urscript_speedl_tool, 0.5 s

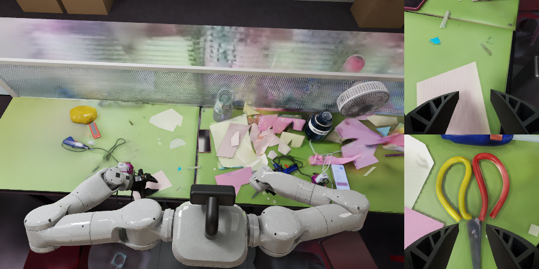R 321 1176 399, 26 94 21, 63 0 -78, 34. L -222 1164 391, 64 75 16, 24 0 -97, 49. Camera 1212, 1 86 51, 100 -1 0

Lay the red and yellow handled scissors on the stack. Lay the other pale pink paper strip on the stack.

speedl(in_tool([0.000, 0.000, 0.000, 0.00, 0.00, 0.00]), a=5) # right
rq_move(153) # right
speedl(in_tool([-0.018, 0.005, 0.001, -0.01, 0.00, 0.01]), a=5) # left
rq_move(114) # left
